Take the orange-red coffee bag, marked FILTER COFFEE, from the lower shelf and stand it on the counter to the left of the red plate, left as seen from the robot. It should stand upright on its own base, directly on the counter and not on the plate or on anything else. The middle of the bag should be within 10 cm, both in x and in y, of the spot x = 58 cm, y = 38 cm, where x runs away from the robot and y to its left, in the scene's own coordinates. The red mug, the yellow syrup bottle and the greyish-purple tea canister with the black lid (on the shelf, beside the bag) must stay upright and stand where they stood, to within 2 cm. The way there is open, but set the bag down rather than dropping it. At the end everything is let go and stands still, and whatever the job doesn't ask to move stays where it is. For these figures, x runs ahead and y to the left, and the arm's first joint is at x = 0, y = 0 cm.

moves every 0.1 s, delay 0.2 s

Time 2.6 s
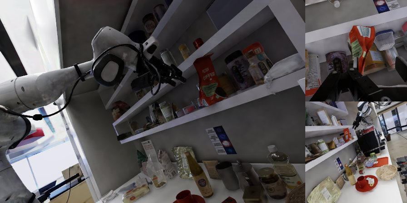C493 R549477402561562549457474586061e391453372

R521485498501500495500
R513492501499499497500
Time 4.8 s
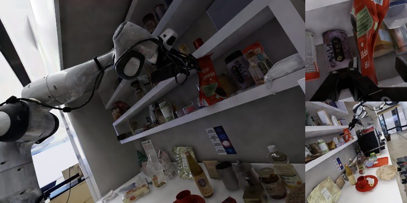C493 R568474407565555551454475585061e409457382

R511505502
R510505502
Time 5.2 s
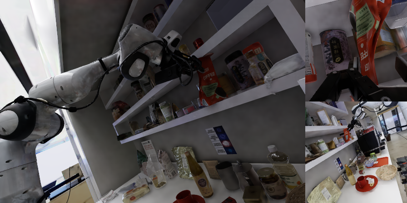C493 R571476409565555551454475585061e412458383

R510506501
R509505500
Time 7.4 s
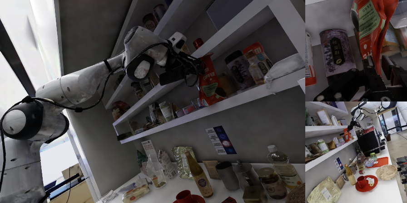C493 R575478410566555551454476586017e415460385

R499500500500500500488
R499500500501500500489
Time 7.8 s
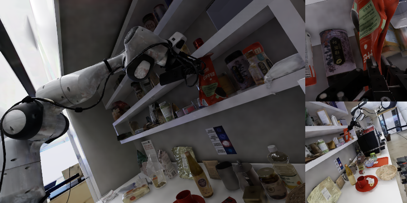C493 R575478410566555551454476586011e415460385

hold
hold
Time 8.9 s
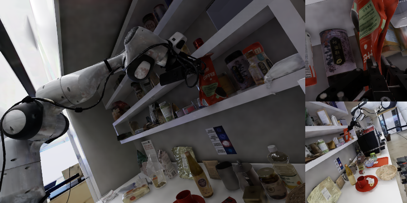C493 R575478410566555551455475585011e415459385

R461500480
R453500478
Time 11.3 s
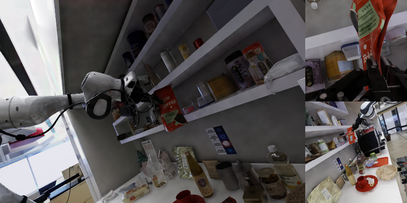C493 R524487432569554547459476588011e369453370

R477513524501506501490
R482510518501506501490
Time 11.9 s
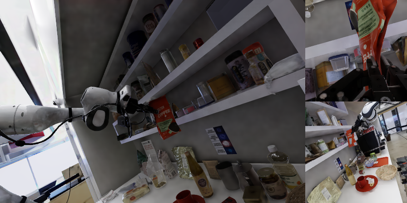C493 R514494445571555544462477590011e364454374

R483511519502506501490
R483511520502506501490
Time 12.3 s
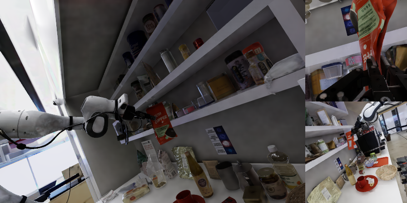C493 R508499454572555542465477591011e361454378

R485510519502506500490
R485511520502506500490
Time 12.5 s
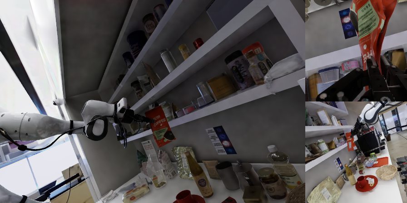C493 R505502458573555541466477591011e360455381

R482514525502507500490
R486509519502506500490
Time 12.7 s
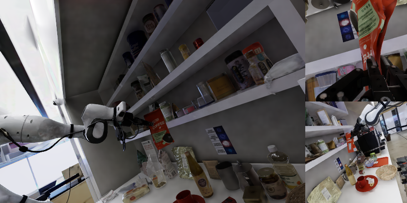C493 R502505462573555540467477592011e358455383

R486509520502506500490
R486510521502506500490
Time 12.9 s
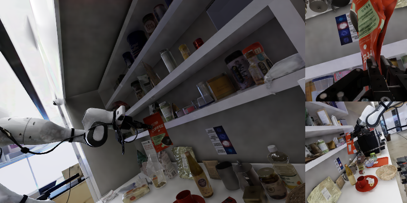C493 R499508467574555539469477592011e357456387

R483512526502507500490
R487508520502506500490
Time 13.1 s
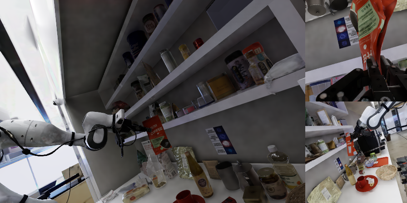C493 R496511470574556538470477593011e355457390

R487508521503506499490
R487508522503507499490
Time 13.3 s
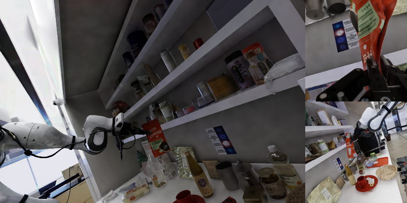C493 R493515475574556537471477593011e354458393

R484512527503507499490
R488507522503506499490
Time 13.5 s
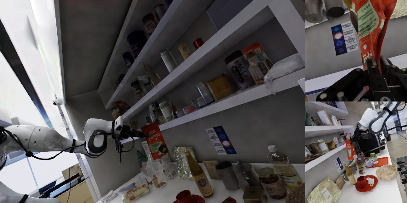C493 R490518478574556536473477593011e352460397

R488506523503506498490
R487506526503505498490
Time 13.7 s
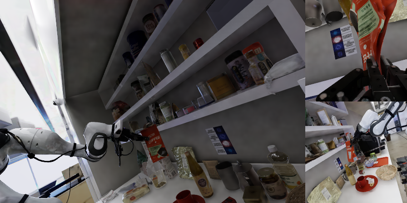C493 R488521481575557535474477594011e350461399

R485510530503505498490
R489504526504504499490
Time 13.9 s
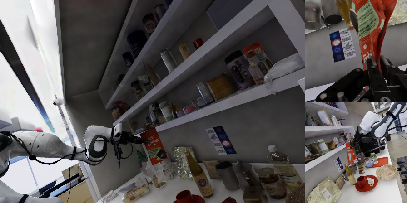C493 R485526485575557533475478594011e348463403

R489504529504504499490
R488504532505503499490
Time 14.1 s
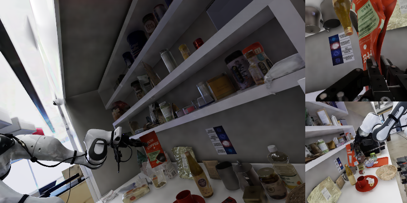C493 R482530489576557532476479595011e346465407

R486508537505503499490
R490502532505503499490
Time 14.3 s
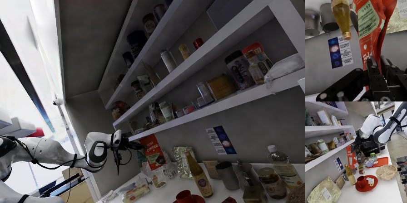C493 R479533491576557531476479595011e344467409

R489504533505503498490
R488505535506503498490
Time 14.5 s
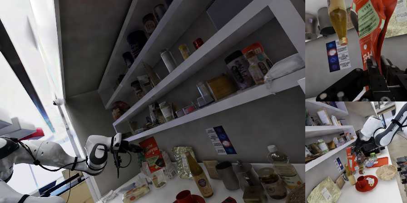C493 R476537495576557531476480595011e343469412

R485510539506503499490
R489504534506503499490
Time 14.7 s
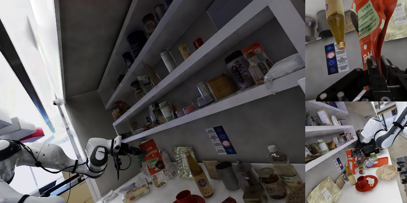C493 R474541498576557531476480595011e342471415

R489505535506503498490
R488508536506503498490
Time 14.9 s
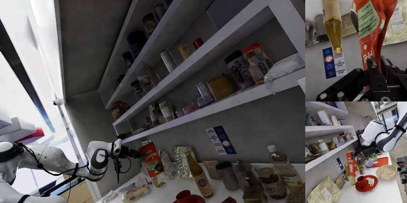C493 R472545502576558531477480595011e341474417

R486513540506503499490
R489507536506502499490
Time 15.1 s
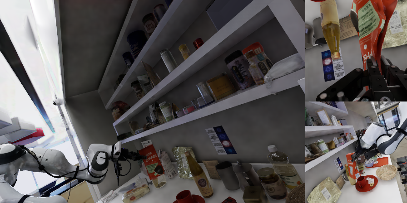C493 R470549505576558530477480595011e340477420

R489508536506502498490
R489511537507502498490
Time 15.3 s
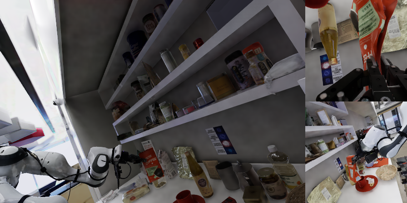C493 R467554508576558530477480595011e339479422

R486516540507502499490
R489510536507502499490
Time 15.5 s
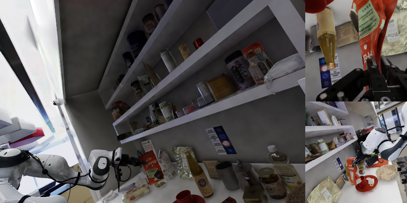C493 R465558510576558530477481595011e338482425

R490512536507502498490
R490515536507502498490
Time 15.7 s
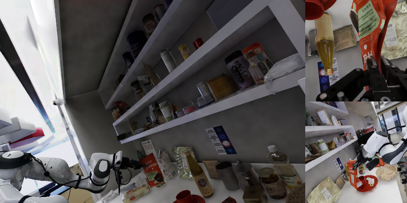C493 R463563513576558530477480595011e337486427

R488521538507501499490
R490513536507501499490
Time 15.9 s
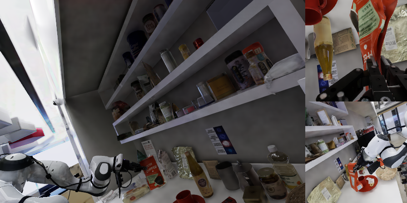C493 R462567515576558529478481596011e336489430

R491516535507501499490
R491518535507501499490
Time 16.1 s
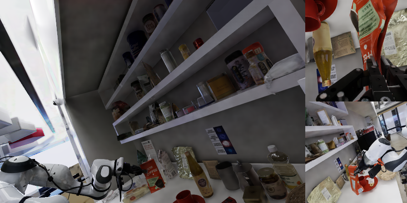C493 R460573517576558529478481596011e335493432

R489524536507501499490
R490516534508500499490
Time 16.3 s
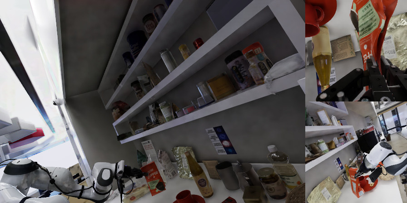C493 R459577519577558528479481596011e335496434

R491519533508500499490
R492520532508500499490
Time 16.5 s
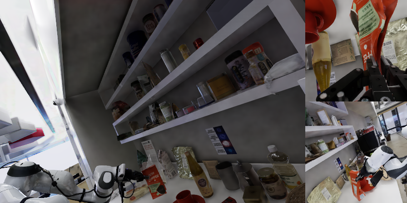C493 R458583520577558528479482596011e334500436

R492520532508500500490
R493517532508500500490
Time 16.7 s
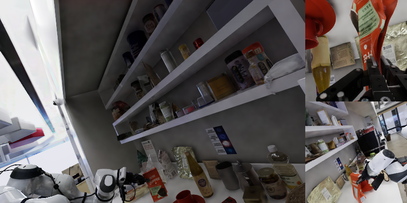C493 R458588521577557528479482596011e334504438

R493508531508500500490
R493504530508500500490
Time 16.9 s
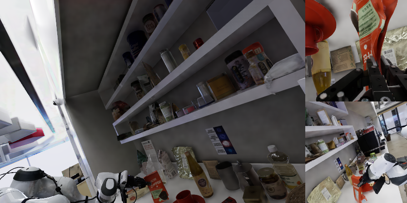C493 R457593521577557528479482596011e334507440

R493501530508499500490
R492499529508499501490
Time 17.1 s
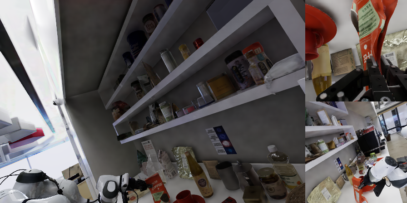C493 R457598522578557527479482596011e334511441

R492498529508499501490
R491500528507499502490
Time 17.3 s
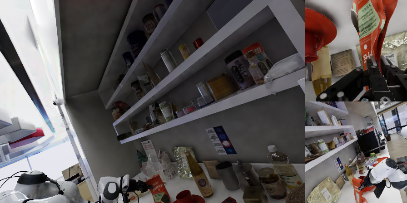C493 R458599522578556528479482596011e334513442

R490503527507500502490
R489505526506500502490
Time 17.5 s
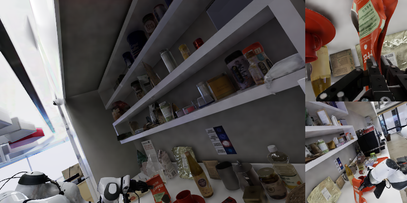C493 R458600522578555528479481596011e334514442

R489507526506499502490
R488507526505499502490
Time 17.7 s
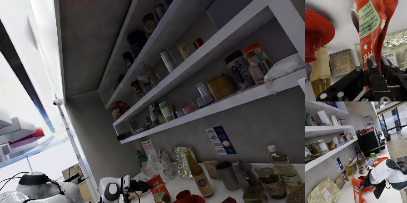C493 R458600523579555529479480596011e334515443

R488506525505499503490
R487505526505499503490
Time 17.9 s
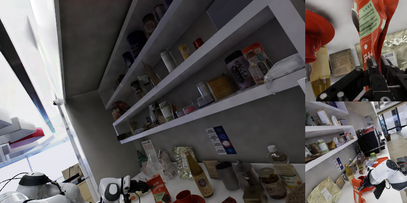C493 R458600523579554529479480596010e334516443

R487503526505500503490
R487503526505500503490
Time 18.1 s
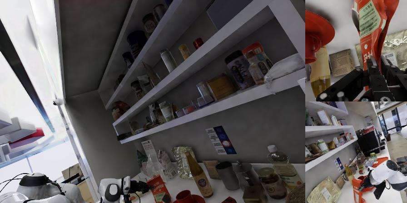C493 R459601523579554529479480596010e334516443

R487503526505500503490
R487503525505499503490
R487503525505499503490
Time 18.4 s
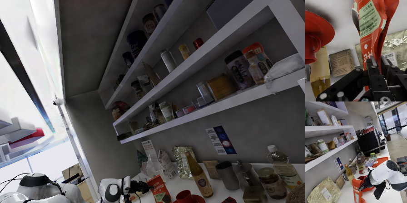C493 R459601523579554529479480596011e334517443

R487503525505499503490
R487503525505500503540
R487502524505500503540
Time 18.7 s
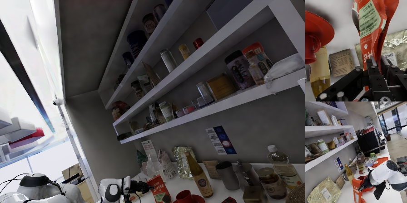C493 R459601523579554529479480596011e334517443

R486502524505500503540
R488497525506500503540
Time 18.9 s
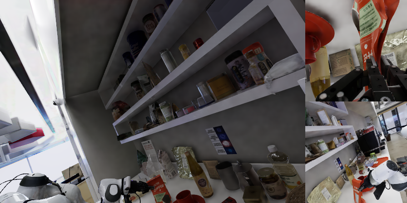C493 R458602523579554529478480596016e334517443

R489492521505500502532
R489489517504500502523
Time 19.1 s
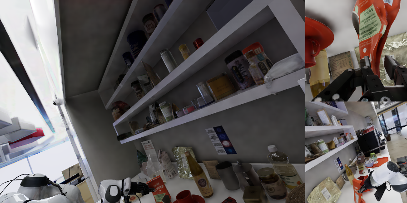C493 R457604524578555529478480595034e334518443

R483484513504500502514
R476479510504500502505
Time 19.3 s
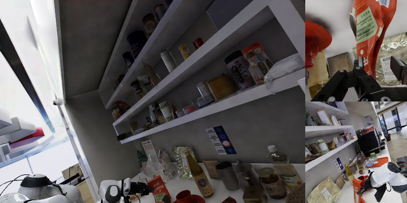C493 R457604525578555530478479595052e334518443

R464470504504501502500
R454462497504501502500
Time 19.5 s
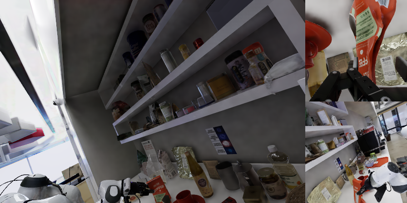C493 R456604525578555530478479595062e334518443

R447458491503502503500
R443457486503502503500
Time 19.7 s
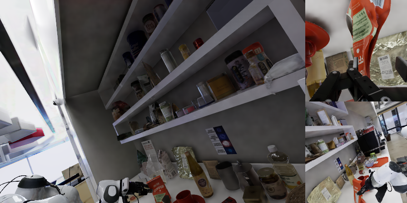C493 R453601526578554531477479595062e331518441

R456467489503502504500
R471477492503502504500
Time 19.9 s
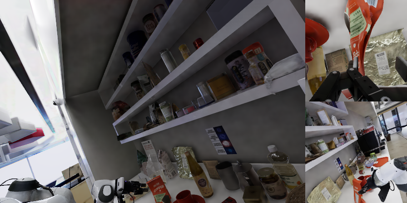C493 R447596525579553532476479595062e325517435

R486486496503502504500
R494490499503502504500
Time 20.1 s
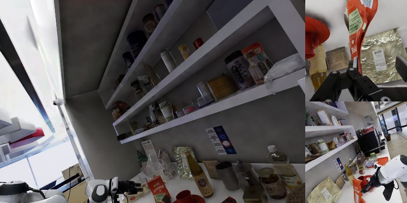C493 R440592523579553532476478595062e320515430

R495490502503502504500
R493490505503502504500
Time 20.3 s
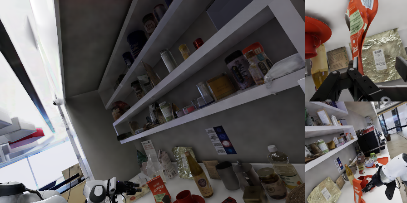C493 R439592522579553532476479595062e319514428

R491491505502501504500
R491495504501501504500
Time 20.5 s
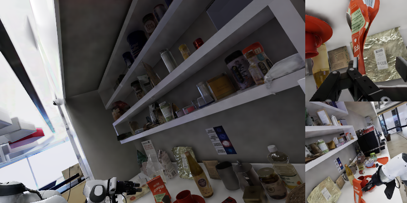C493 R440591521579553532477478595062e319514428

R492498503
R495500502
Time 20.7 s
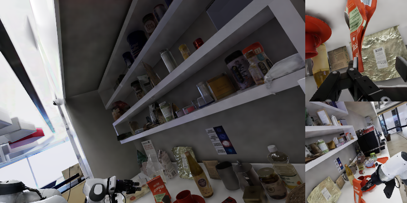C493 R439589522578554532478476595062e320512428

R498501501
hold
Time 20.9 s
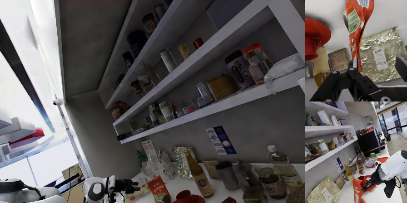C493 R438589522577555532479475594062e320510427

R502501501
R502500501
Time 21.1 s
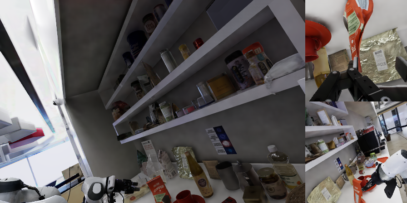C493 R437589522577556532480474594062e320510427

R502500501
R502500501
R503500501
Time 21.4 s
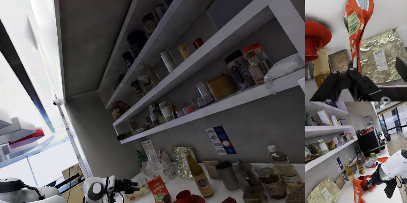C493 R437589522577556532480475595062e320510427

R503500501
R503500501
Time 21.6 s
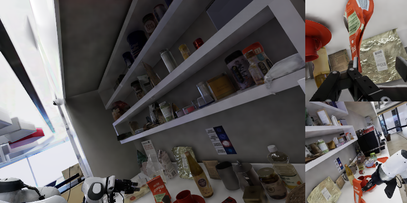C493 R437589522577556532479475595062e320510427

R502500501
R502500502
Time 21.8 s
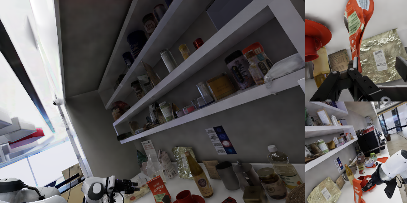C493 R437589522577556531479475595062e320510427

R501500502
hold
